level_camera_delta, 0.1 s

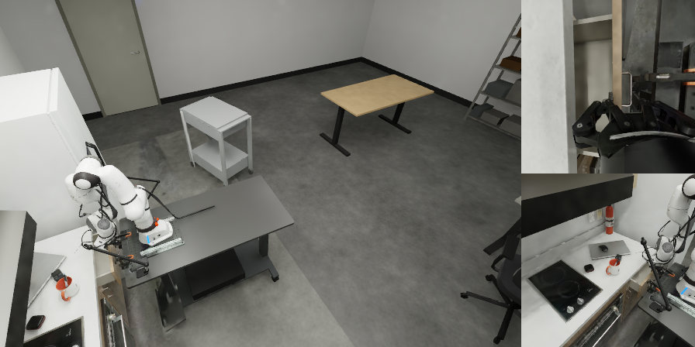R -1032 1631 1107, -27 95 17, 87 17 46, 44. Camera 1584, 0 65 76, 100 0 0

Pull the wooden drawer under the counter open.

R514500503501500494499
